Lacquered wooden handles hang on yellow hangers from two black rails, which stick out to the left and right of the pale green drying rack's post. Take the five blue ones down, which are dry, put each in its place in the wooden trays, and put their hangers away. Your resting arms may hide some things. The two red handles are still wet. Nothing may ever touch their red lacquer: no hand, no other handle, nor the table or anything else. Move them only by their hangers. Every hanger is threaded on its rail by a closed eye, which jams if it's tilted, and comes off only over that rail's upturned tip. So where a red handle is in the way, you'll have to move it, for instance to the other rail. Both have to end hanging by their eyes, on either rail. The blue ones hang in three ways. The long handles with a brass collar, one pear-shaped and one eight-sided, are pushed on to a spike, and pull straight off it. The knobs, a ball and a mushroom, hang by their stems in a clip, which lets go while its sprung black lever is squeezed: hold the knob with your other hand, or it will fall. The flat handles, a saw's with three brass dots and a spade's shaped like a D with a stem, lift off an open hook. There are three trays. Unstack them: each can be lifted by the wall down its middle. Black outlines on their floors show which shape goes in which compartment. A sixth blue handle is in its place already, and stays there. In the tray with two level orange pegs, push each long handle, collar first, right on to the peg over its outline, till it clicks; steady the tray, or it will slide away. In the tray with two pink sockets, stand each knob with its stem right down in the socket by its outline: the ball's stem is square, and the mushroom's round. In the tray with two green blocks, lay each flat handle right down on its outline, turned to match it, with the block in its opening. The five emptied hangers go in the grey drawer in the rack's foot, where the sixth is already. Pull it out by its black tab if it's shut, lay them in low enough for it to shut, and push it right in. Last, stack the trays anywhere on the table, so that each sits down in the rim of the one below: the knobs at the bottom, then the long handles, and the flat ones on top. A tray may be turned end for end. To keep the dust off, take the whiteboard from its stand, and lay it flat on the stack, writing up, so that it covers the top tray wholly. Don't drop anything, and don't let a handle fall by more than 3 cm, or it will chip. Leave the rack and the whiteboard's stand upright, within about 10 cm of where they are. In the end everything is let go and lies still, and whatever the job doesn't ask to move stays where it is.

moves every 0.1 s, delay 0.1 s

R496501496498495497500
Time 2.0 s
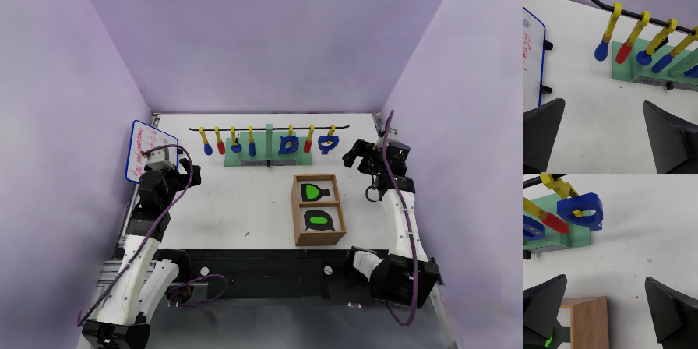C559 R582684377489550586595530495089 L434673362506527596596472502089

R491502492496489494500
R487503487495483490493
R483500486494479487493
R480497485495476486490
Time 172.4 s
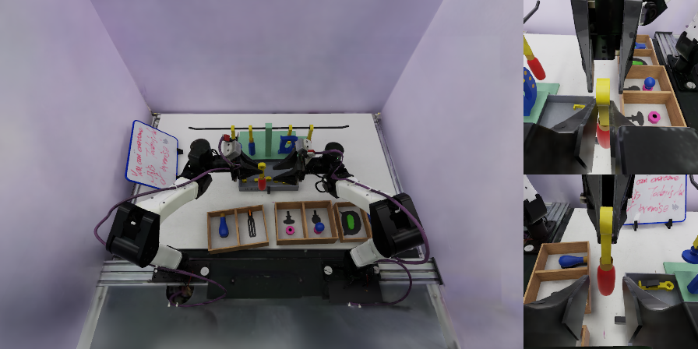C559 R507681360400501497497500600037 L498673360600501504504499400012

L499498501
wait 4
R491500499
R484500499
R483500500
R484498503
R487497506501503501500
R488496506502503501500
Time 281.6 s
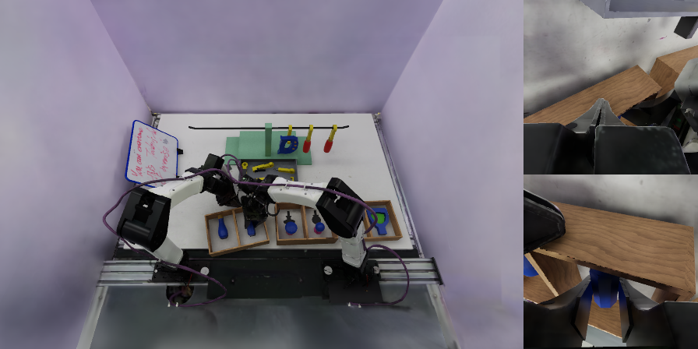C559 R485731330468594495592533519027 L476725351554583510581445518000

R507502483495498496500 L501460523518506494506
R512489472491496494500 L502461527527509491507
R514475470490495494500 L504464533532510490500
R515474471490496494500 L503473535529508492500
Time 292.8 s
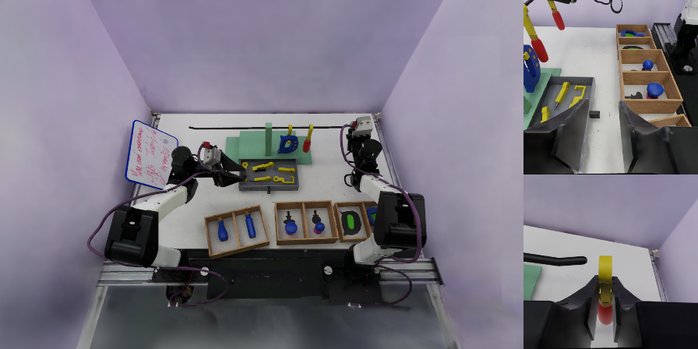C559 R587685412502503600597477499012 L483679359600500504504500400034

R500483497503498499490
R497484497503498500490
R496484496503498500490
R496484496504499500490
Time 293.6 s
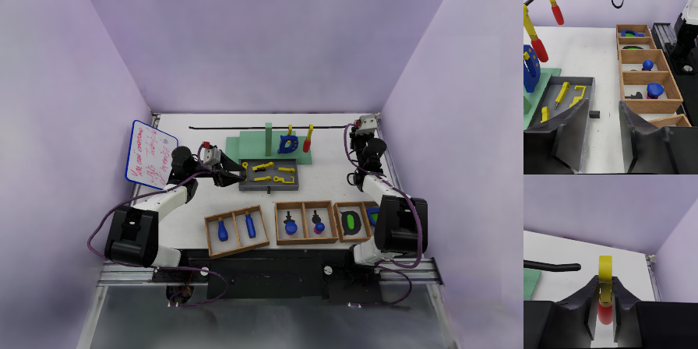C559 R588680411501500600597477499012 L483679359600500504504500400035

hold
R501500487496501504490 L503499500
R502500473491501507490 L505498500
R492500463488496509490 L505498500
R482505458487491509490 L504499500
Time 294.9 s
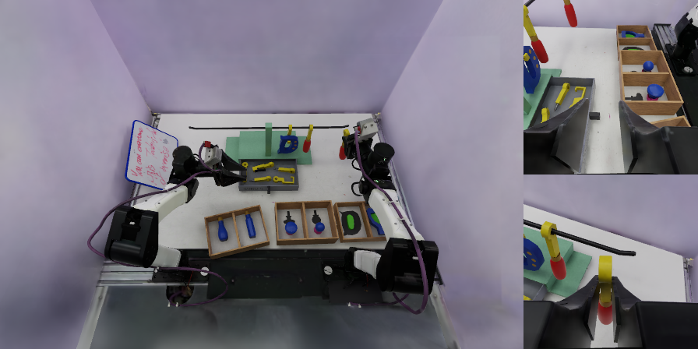C559 R573673394475508597595485526012 L484679359600500504504499400035

R456523479491479502490
R461524481491482502490
R459522479491480502490
R458522478491479501490
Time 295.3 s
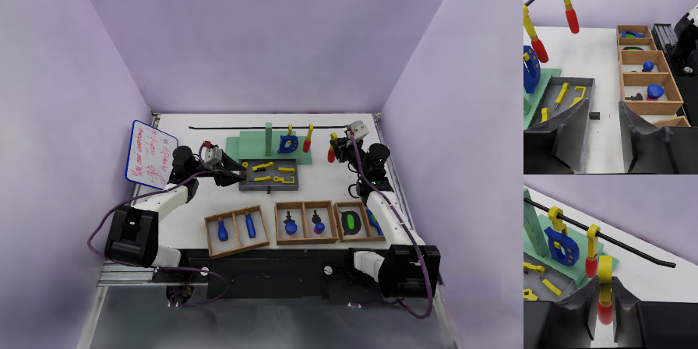C559 R560672389455509589588487546012 L484679359600500504504499400035

R463522480491482501490
R460520479491480501490
R458517478492480501490
R464515481493482500490
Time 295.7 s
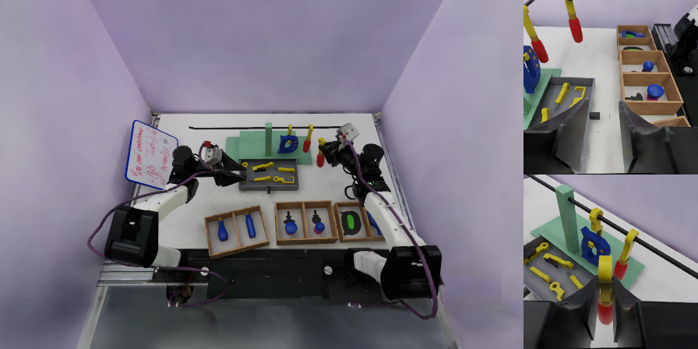C559 R549674384440511579578490561012 L484679359600500504504499400035

R461513480493480500490
R460511480493480500490
R465510484494482500490
R461511482494480500490
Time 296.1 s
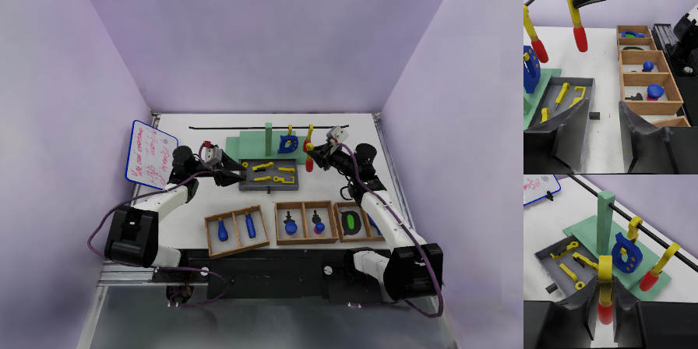C559 R537673379426512566566492575012 L484679359600500504504499400035

R460513482493480500490
R465512484494482500490
R461511482494480500490
R461509482495480500490
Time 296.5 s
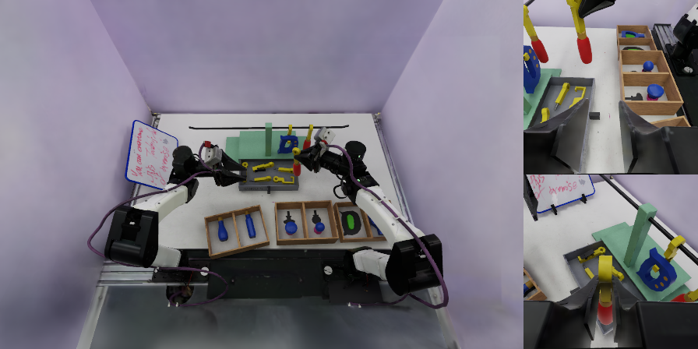C559 R526674374415512551551494586012 L484679359600500504504499400035

R465508485495482499490
R462508482495480499490
R462508481495479499490
R467510483495482499490
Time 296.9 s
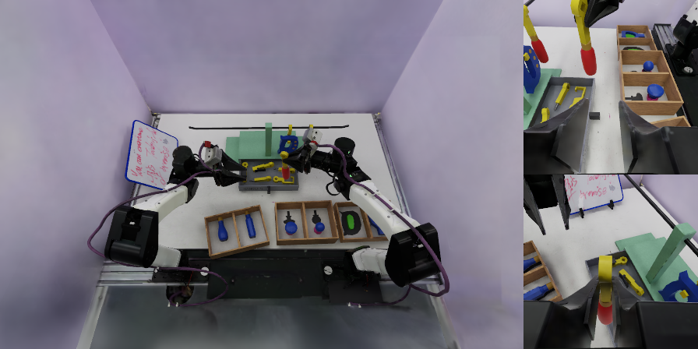C559 R515672369407512535535495594012 L484679359600500504504499400035

R466512482494482499490
R470512483495483499490
R471510485495484499490
R475509487496486499490
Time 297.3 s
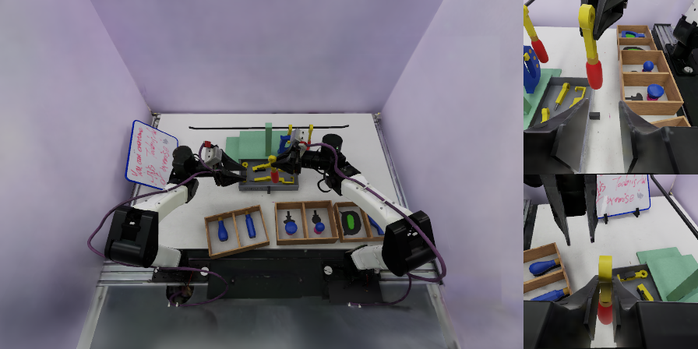C559 R505672365402512518518497598012 L484679359600500504504499400035

R480509489496488499490
R483509490497490499490
R485510492497491499490
R487511492497492498490
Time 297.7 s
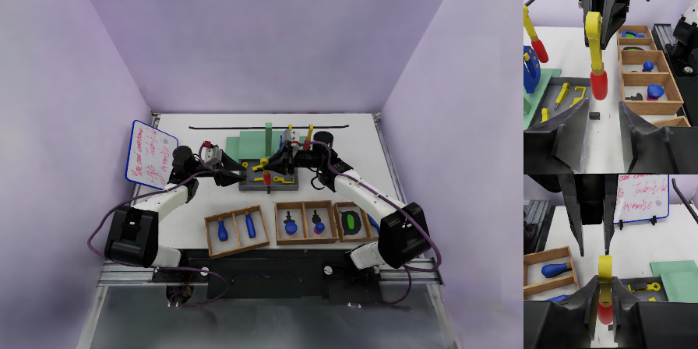C559 R499672362401511508508498600012 L484679359600500504504499400035

R488510494497493498490
R489509494497494499490
R489511494496494498490
R490512494496494498490
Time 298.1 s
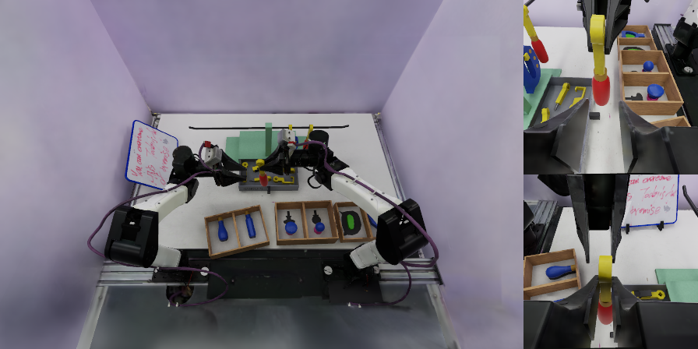C559 R496672360401511502502497600012 L484679359600500504504499400035

R493512496496495498490
R496511497496497498490
R497512498496498498490
R497512498496498498490
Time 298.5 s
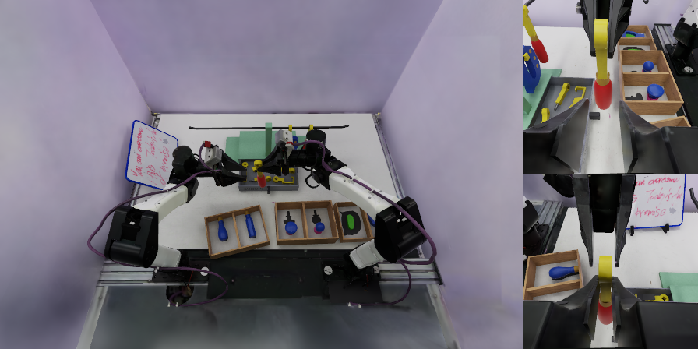C559 R495672360401511500499498600012 L484679359600500504504499400035

R497512498496498498490
R497512498496498498490
R498511498497498498490
R499508498497499498490
R500504498
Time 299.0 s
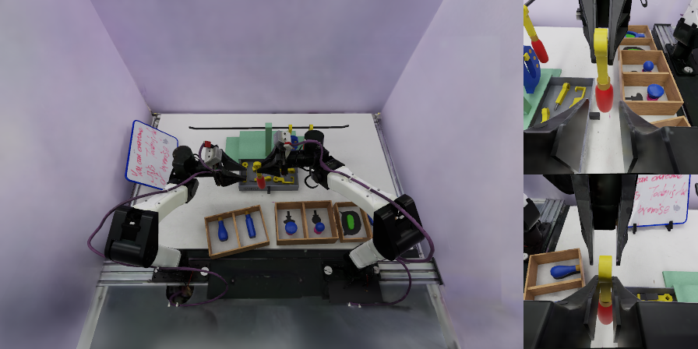C559 R494674360401512498498500600012 L484679359600500504504499400035

R500503499
R501502499
hold
hold
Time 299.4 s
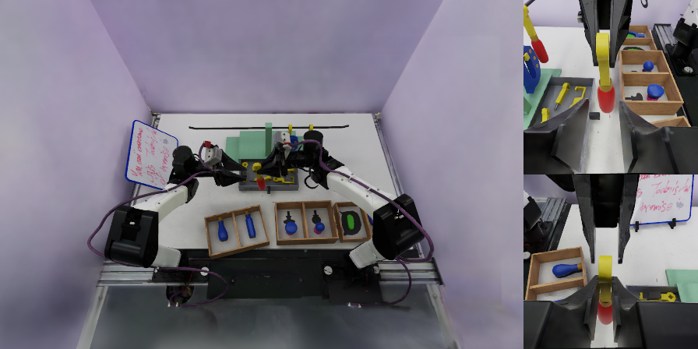C559 R494675359401513497498501600012 L484679359600500504504499400035

hold
hold
hold
L509501500500500496500
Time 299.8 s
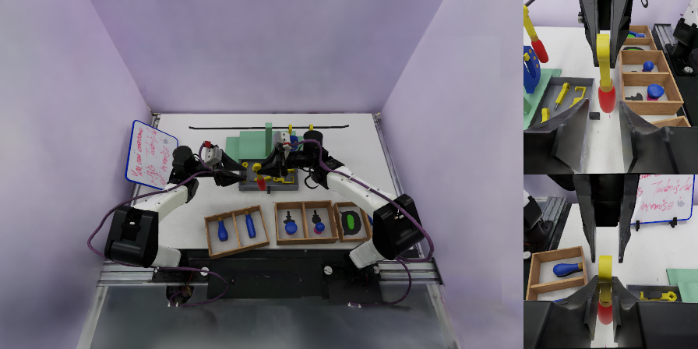C559 R494675359401513497497502600012 L484679359600500504504499400035

L517502500500500493500
L518504500499499492500
L516510501495498493500
L512507503495496493500
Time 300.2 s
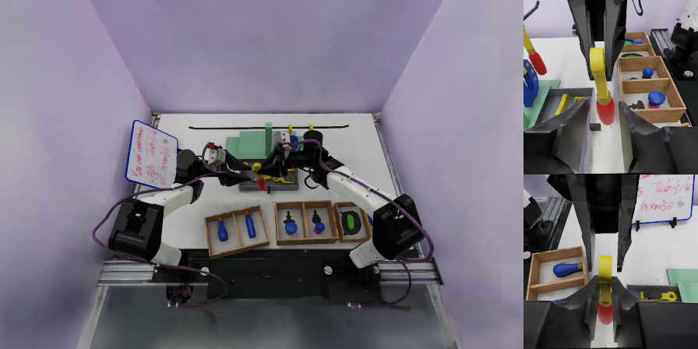C559 R494675359401513497497502600012 L489678358600495501501503400035

L511505503496496493500
L511507503495496494500
L506509503494496496500
L506508503494496497500
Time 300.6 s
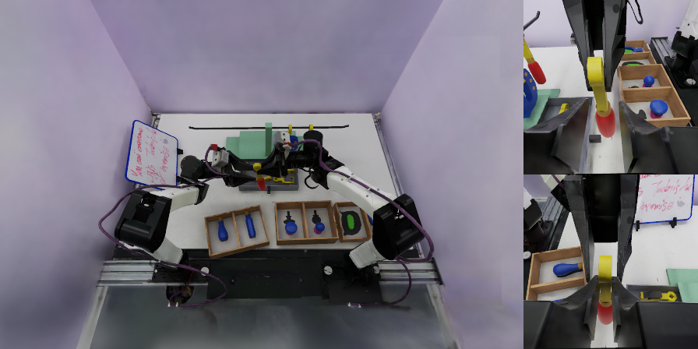C559 R494675359401513497497502600012 L492678358599490500501505400035

L506508503493496498500
L508510503493497499500
L507511504492497500500
L504512505492496500500
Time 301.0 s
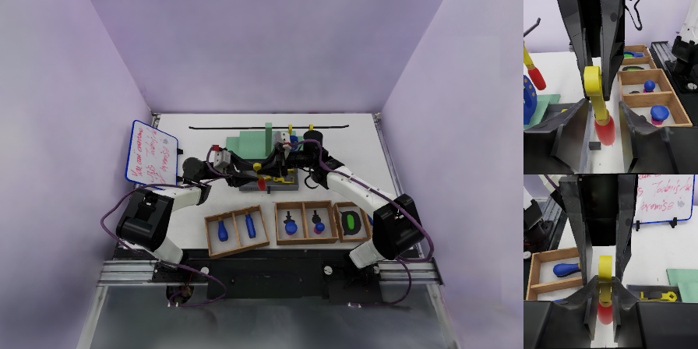C559 R494675359401513497497502600012 L495677358599488500501505400035

L502511506493496500500
L501512505493497501500
L501512505493497501500
L501512505493497501500
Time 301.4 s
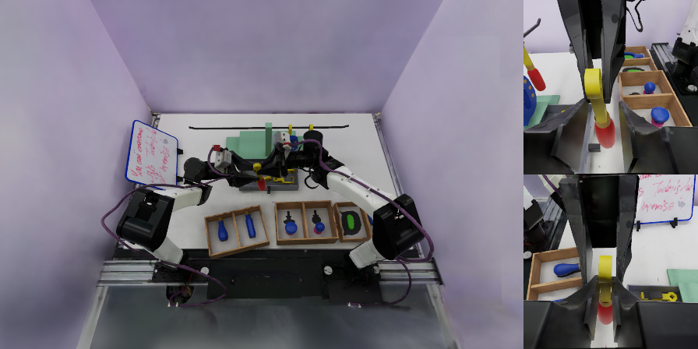C559 R494675359401513497497502600012 L495677358599487501502505400035

L501512505493497501500
L500510503494498501466
L499507501496499501466
L499504499498500500477
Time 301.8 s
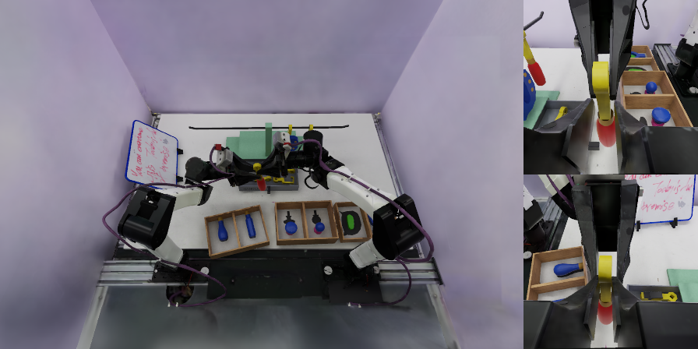C559 R494675359401513497497501600012 L496679359599488504504500400018

L499503499499500500490
L499503499499500500489
L499502499500500500489
L499502499
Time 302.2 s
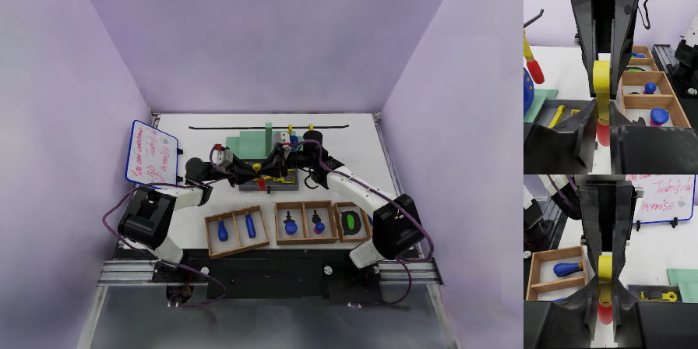C559 R494675359401513497497502600012 L496679359599488505504499400012

L499502499
R499498501 L500502499
R499498501
R499498501
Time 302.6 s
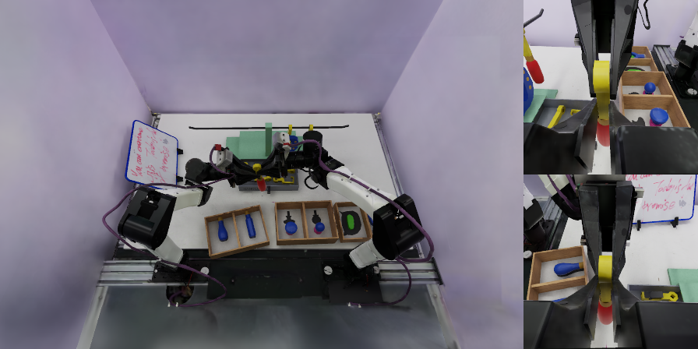C559 R494675359401513497497502600012 L496679359599487505505499400012

R500498501
R500498501
R500498501
R499498501
R499498501
R500498501
R500498501
R500498501
R499498500501500501519
R499498500501500501519
R499498501501500501518
R501504499 L500493500
R502508498497500498500 L500487501503500499490
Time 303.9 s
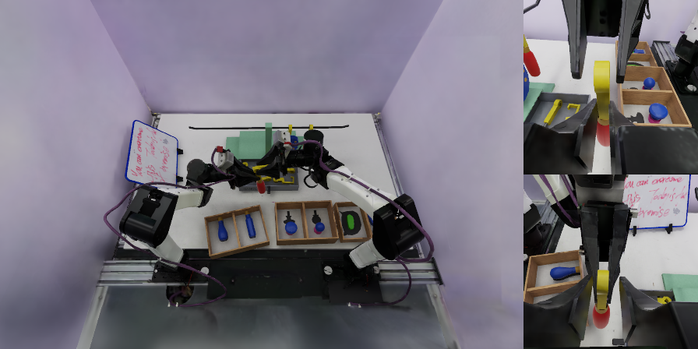C559 R493673360401510498497498600030 L495683359599489505504496400012

R502509497497500498500 L500487501503500498490
R501509497497500498500 L500487501503500498490
R516507497497500498500 L501486500503500498490
R532505498497500498500 L501486500504500498490
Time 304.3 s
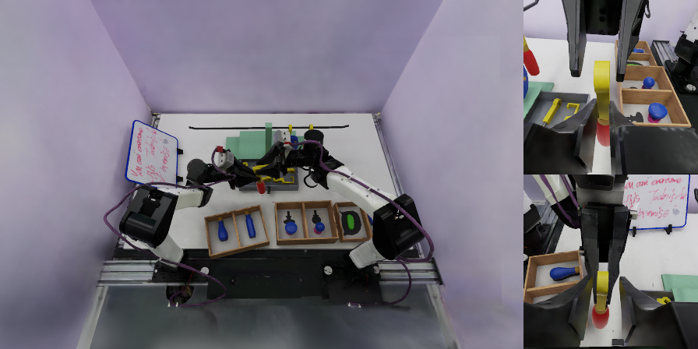C559 R493672360401510498497498600030 L495683359599490505504496400012

R531505498497499498500 L500488500503500498490
R536506501498505499500 L490495507502494500490
R536510502498509499500 L480501512500489502490
R529513501498508499500 L481503511500489502490
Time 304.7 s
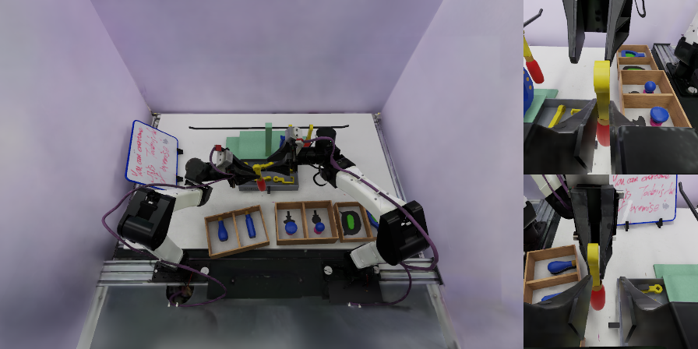C559 R503671362401511503503499600030 L495679359599488505505500400012

R526511509499514500500 L471508518499483504490
R520512514499518500500 L465517522497478505490
R521516519499523501500 L457522527496473506490
R524513526500528502500 L453522529496470506490
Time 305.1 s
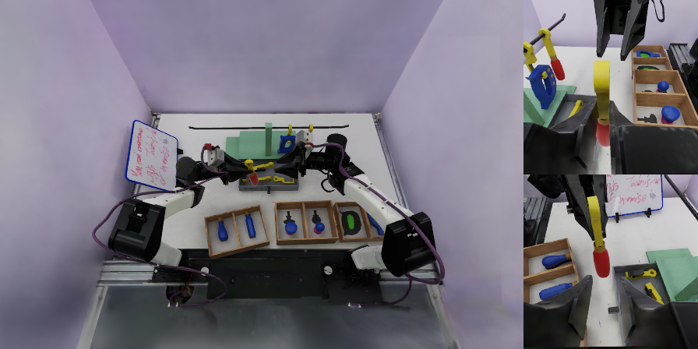C559 R509673362401511512512499599030 L489675361598488514515505401012

R526509529502530502500 L453522530496470507490
R526507531503531503500 L453524531496470507490
R527506531503532503500 L452526531495470507490
R528506532503532503500 L451528530495470507490
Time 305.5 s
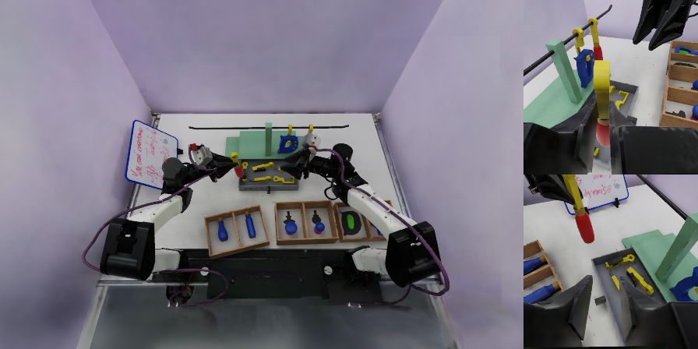C559 R516678368409511539539499592030 L474674369590491542543509410012

R529507532503533503505 L450528529495470507490
R529506531503533503505 L450527528496470507490
R529506530503533503500 L449526528497470507490
R529505529504532503500 L448525527497470507490
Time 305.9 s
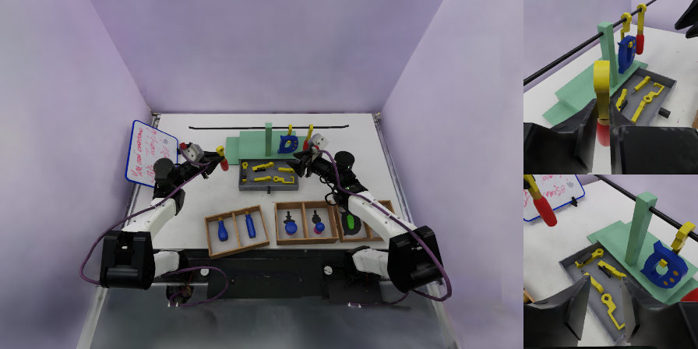C559 R524681376424509564564499576034 L461676377576494564564511424012

R529504528504532503500 L447524527497470507490
R530504528504533503500 L446523526497470507490
R531506528504533503500 L446522525498470507490
R532509528503533503500 L445520525498469507490
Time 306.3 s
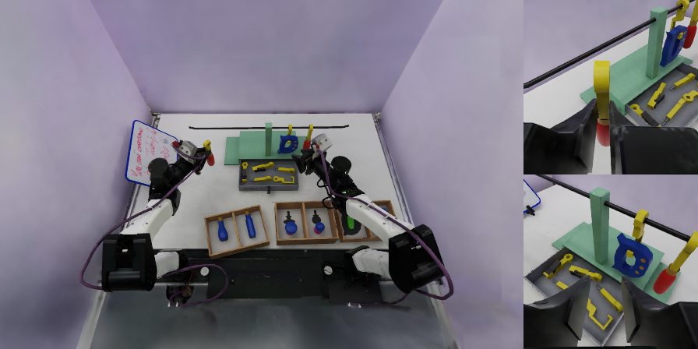C559 R530681383444507583583498556034 L448678384557497582581514444012

R533512527503533503500 L445519525499469507490
R534510526503534503500 L443520526498469507490
R533508526504534503500 L442519526499469507490
R534506526504534503500 L441514527500469508490
